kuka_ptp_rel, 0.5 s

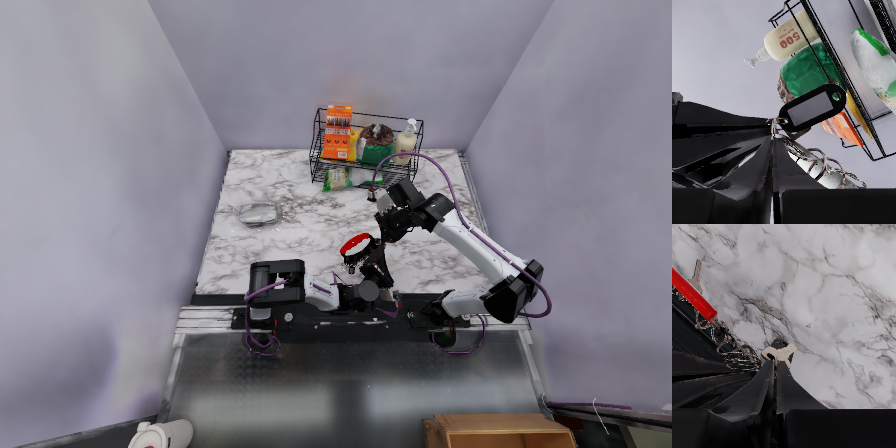R joints 38 77 75 -61 -11 -1, 211 -102 196, 23 43 -87, 69 -71 -17, 3. L joints -87 105 41 55 -51 116, 176 -96 175, 80 -59 -9, 26 49 -84, 1. Camera -162 59 956, 49 -1 -87, -1 -100 1

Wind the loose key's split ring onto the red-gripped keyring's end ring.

R: PTP_REL {A1 -0.12, A2 0.07, A3 0.07, A4 -0.05, A5 -0.29, A6 -0.13}
R: GRIP(0.0)
L: PTP_REL {A1 -0.15, A2 0.15, A3 0.06, A4 0.09, A5 -0.12, A6 -0.03}
L: GRIP(0.0)
